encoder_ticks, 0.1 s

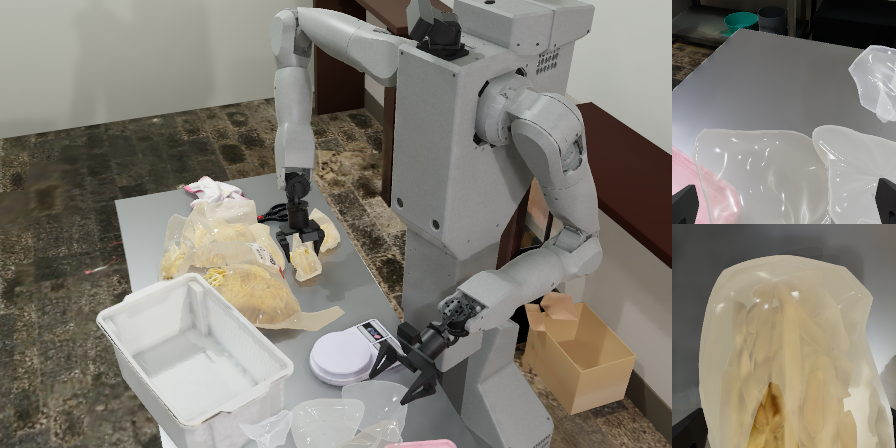R joints -24 -91 86 122 -25 -25 12, 204 -367 41, 8 23 -97, 95 -33 0, 80. L joints -30 3 4 -126 3 27 1, 448 252 183, 93 1 -37, 1 -100 -1, 89. Torso joints -135. Base. Head -42 63. Camera 1209 1013 1315, -52 -64 -56, -77 63 0
1776,1016,3032,3439,1760,1762,2189,80,1701,2079,2089,617,2084,2355,2060,89,-135,0,0,2048,1572,2766

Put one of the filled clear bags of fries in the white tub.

1778,1026,3033,3431,1760,1762,2185,81,1701,2079,2089,617,2084,2355,2060,89,-135,0,0,2048,1572,2766
